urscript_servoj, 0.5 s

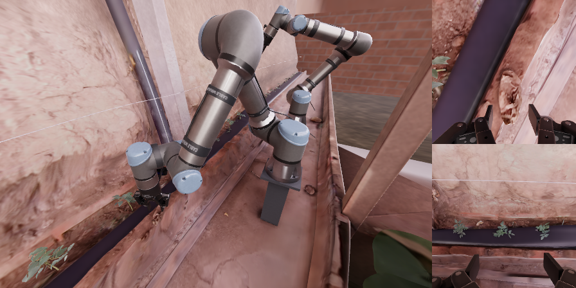R joints -72 -53 -112 -78 81 16, 371 -371 620, 47 -1 -88, -1 -100 1, 88. L joints -34 -126 -114 -31 84 122, 441 661 104, 8 -8 -99, -91 -41 -4, 54. Camera 6 959 690, 39 -77 -50, -89 -46 0
servoj([-1.2639, -0.9294, -1.9522, -1.3619, 1.4206, 0.2707]) # right
rq_move(0) # right
servoj([-0.5927, -2.2035, -1.9845, -0.5423, 1.4599, 2.1240]) # left
rq_move(98) # left

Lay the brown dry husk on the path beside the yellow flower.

servoj([-0.6082, -2.2436, -2.0501, -0.3572, 1.4739, 2.1076]) # left
rq_move(99) # left
